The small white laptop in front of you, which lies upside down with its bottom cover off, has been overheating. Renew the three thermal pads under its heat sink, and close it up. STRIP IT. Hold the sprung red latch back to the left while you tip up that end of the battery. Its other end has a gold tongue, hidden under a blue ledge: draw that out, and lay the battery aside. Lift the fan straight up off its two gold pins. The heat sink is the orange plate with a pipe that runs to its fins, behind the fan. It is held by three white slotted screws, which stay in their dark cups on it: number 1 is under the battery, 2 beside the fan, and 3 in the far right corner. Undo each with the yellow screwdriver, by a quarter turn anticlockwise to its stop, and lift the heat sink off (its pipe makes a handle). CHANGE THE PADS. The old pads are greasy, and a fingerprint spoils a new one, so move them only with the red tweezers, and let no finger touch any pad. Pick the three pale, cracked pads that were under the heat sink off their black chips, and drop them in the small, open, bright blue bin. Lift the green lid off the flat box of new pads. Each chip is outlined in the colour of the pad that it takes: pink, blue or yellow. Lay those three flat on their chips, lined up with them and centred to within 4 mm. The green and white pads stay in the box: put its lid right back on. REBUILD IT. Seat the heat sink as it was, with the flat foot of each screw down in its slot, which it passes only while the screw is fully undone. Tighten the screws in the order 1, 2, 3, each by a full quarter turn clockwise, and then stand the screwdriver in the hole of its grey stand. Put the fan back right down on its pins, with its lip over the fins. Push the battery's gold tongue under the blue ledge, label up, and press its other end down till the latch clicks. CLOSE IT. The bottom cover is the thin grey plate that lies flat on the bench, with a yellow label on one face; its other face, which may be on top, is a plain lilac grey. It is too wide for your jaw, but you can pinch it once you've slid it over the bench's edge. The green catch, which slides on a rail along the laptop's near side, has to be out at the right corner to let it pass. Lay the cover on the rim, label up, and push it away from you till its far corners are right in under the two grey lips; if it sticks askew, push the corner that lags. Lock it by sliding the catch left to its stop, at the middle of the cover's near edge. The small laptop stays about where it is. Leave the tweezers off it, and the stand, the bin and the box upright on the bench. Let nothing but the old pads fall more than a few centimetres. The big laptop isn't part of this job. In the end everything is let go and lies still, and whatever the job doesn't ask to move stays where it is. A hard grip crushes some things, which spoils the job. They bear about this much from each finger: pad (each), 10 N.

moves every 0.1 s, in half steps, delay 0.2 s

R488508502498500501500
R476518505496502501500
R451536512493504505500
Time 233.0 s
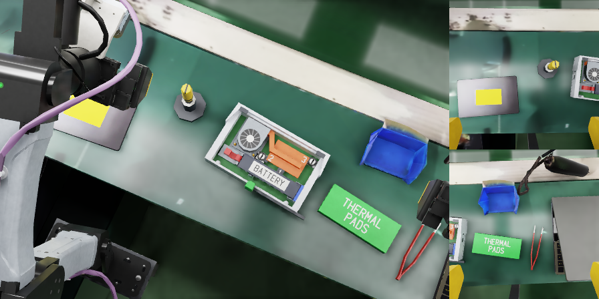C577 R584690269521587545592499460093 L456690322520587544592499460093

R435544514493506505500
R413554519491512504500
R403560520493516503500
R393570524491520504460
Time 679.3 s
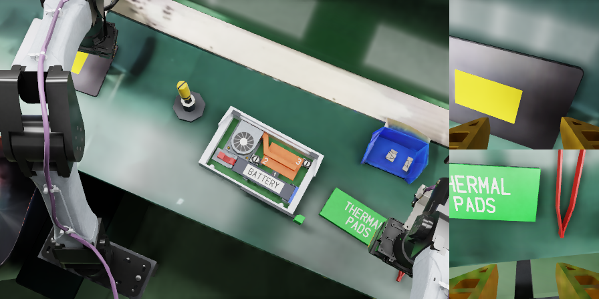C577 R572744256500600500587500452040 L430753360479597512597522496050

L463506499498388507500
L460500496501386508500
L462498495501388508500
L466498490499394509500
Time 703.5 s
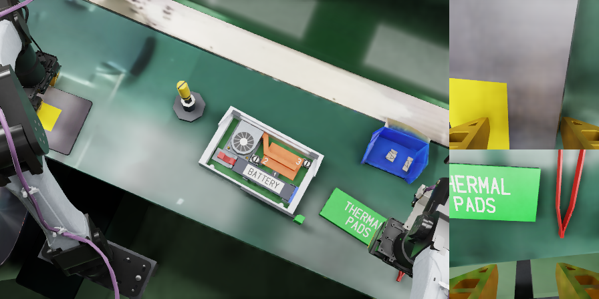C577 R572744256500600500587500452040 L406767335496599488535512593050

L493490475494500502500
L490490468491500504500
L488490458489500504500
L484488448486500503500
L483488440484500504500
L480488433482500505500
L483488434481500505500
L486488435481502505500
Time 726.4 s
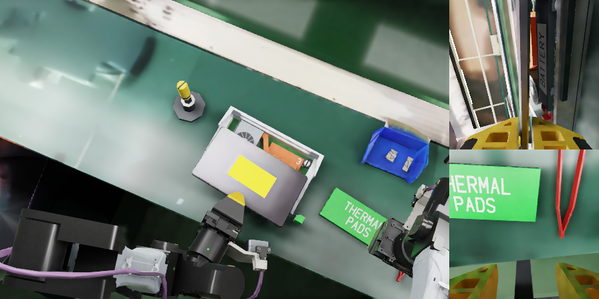C577 R572744256500600500587500452040 L507749282548528583482596478005

L493502505
L491504505
L491504505502498506495
L489510504504496505495
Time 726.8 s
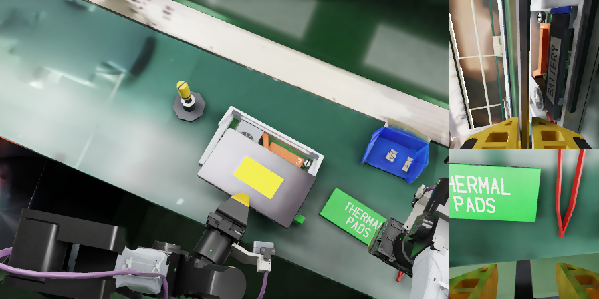C577 R572744256500600500587500452040 L508748282549527583487596477005

L484516504506496504495
L482522505508496503495
L481528505510494503495
L479526506510496503495
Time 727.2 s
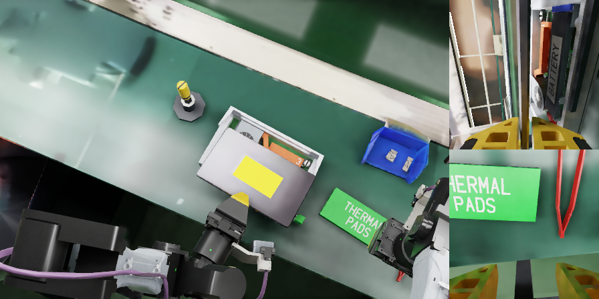C577 R572744256500600500587500452040 L508748282548526584488597477005

L482522505511498500495
L487516505511498500495
L489516504509500501495
L491512504509500501495
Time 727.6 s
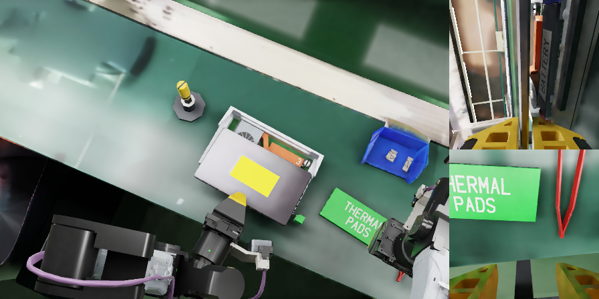C577 R572744256500600500587500452040 L506752283547523586489597480005

L490514506510500503495
L488516507510500505495
L486516508510500505495
L487510505508500503495
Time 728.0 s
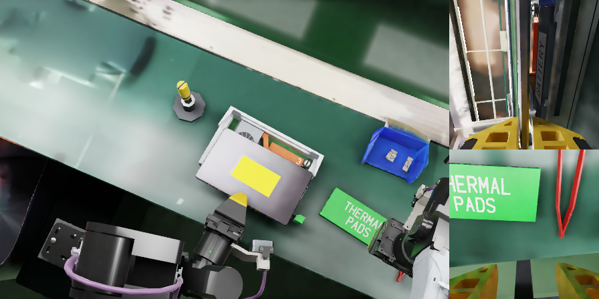C577 R572744256500600500587500452040 L507753283547520586491598482005

L486506503506500504495
L484506504503502507495
L482508505504500509495
L482510505504502511495
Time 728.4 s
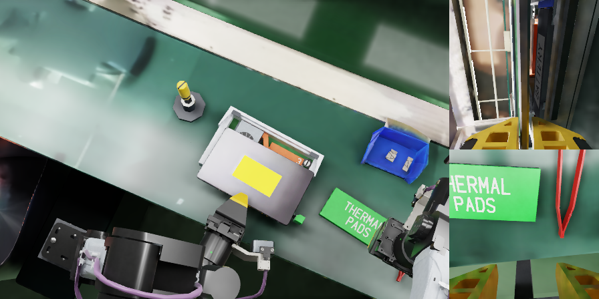C577 R572744256500600500587500452040 L508754283548517586494599484005

L484510502504502511495
L486510503504502509495
L492508501503500507495
L498504501
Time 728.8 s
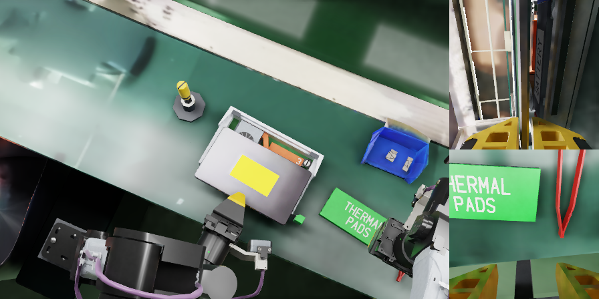C577 R572744256500600500587500452040 L506754283547517586491599485005

hold
hold
L500500500496500501514
L500500500495500504500
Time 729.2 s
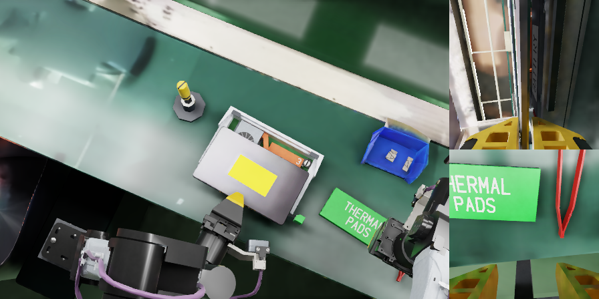C577 R572744256500600500587500452040 L506755283547517586490598486005

L500498500491500505500
L502498499489500504494
L502502499487500505500
L504508499488502507504
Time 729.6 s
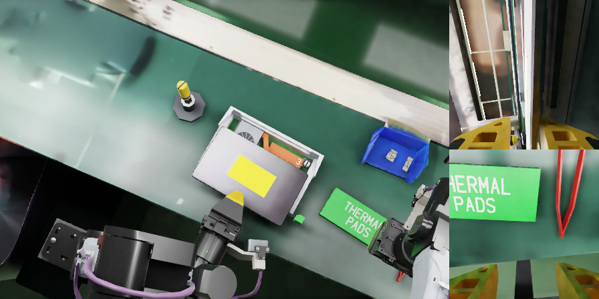C577 R572744256500600500587500452040 L505753283546519587489598485016

L505512496486504508510
L507510495485504506508
L505506490486504503500
L502504484488504502500
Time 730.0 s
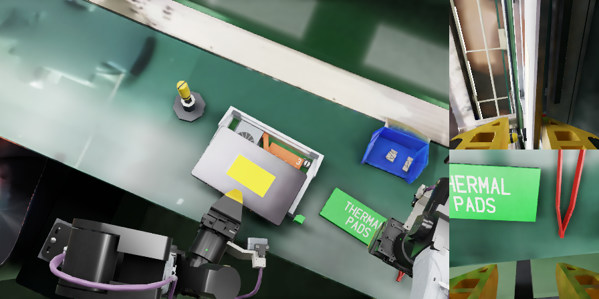C577 R572744256500600500587500452040 L504753284545523586486597482022

L500504478490504502500
L500504477492504501500
L499500475493502498500
L495496476
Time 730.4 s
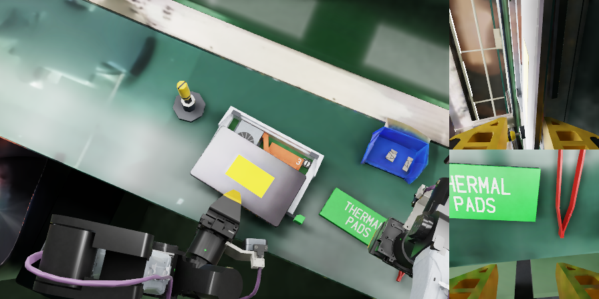C577 R572744256500600500587500452040 L504753282545526585484596479023

L494492479
L490490480
L488490485
L487492488
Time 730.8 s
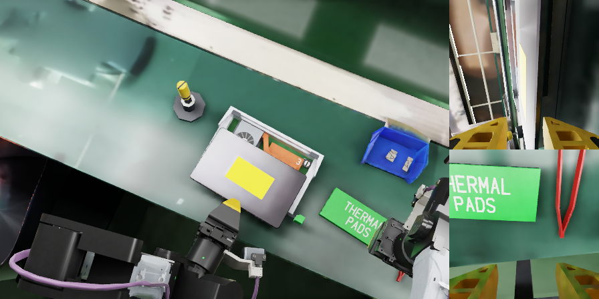C577 R572744256500600500587500452040 L503753278546528584484596477023

L489492494
L494492496
L497492499
L499492498
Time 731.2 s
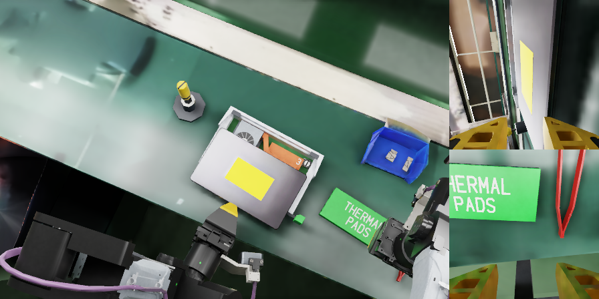C577 R572744256500600500587500452040 L502753277545528585484596477023

L501492497
L501492497
L501492497
L501494497
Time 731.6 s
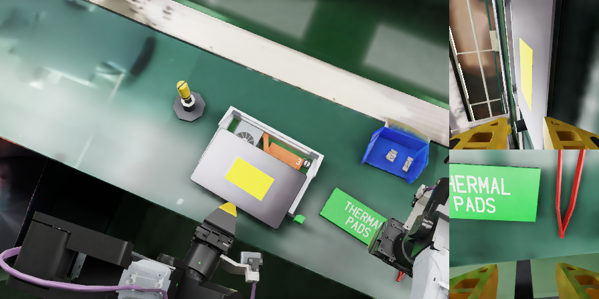C577 R572744256500600500587500452040 L502753277545528585484596477023

hold
hold
hold
hold
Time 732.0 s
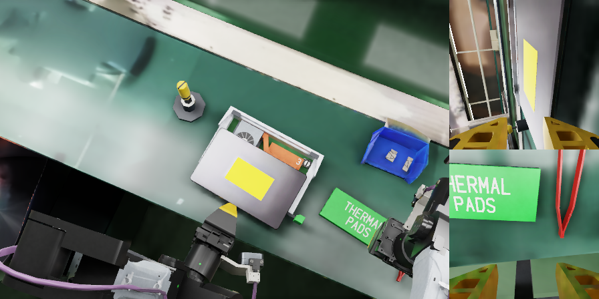C577 R572744256500600500587500452040 L502752277545528585485596476023

hold
hold
L505506496486498492540
L508512493473494485540
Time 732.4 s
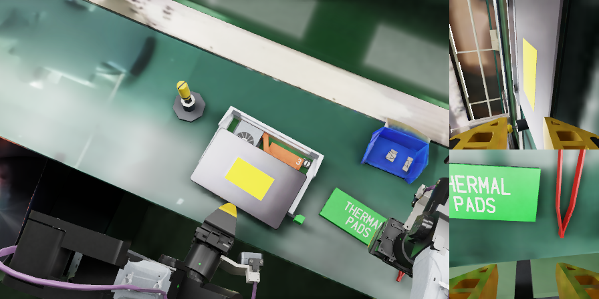C577 R572744256500600500587500452040 L502752277545528585485596476023

L511522489452486476537
L510534487435480469518
L500546489421468466510
L491552493412458467500
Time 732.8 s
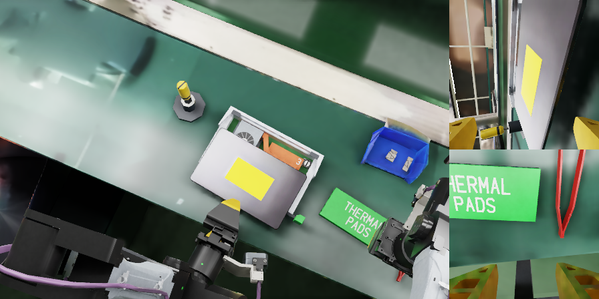C577 R572744256500600500587500452040 L504751275545534582499592462079

L483556489409450469500
L479556485405444470500
L474552482407436471500
L472548483408432473500
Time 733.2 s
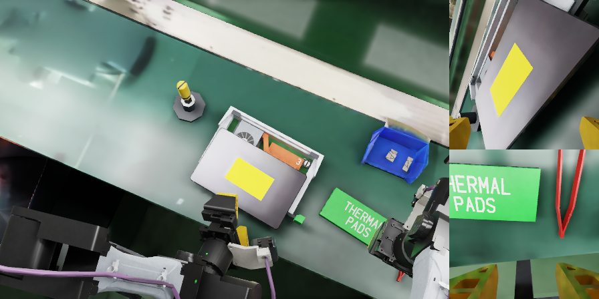C577 R572744256500600500587500452040 L505755275537557574528569433080

L472542483413430476500
L472538483419430480500
L475530480427438483500
L481526477434444485500
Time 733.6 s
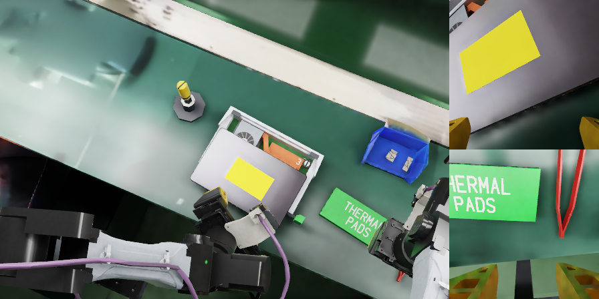C577 R572744256500600500587500452040 L503759276525578558562534429080

L485520478444452487500
L489516478451460489500
L494512479460470492500
L495510481467476493500
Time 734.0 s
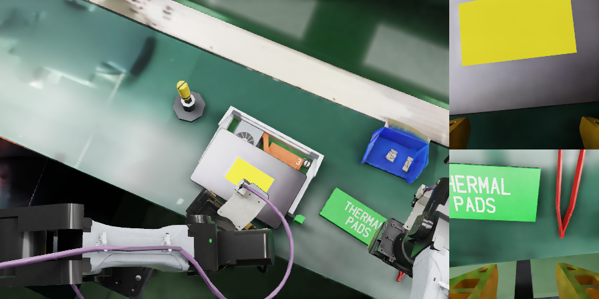C577 R572744256500600500587500452040 L501761276518588544582512443080

L497508482475486497500
L498506484480492497500
L499506485485498499500
L499506487487500499500
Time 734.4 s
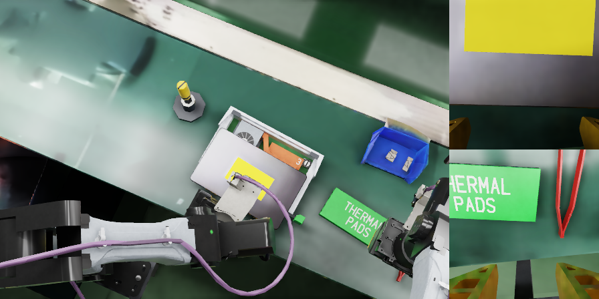C577 R572744256500600500587500452040 L500761276517591538587505451080

L499506487487500501500
L498506488487500501500
L498504490489500500500
L500502494494502500500
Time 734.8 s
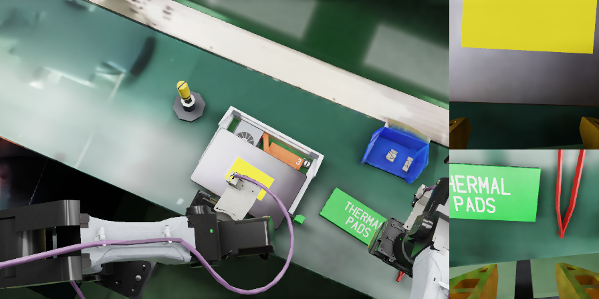C577 R572744256500600500587500452040 L500762275516592535587503451080

L500500496
hold
hold
hold
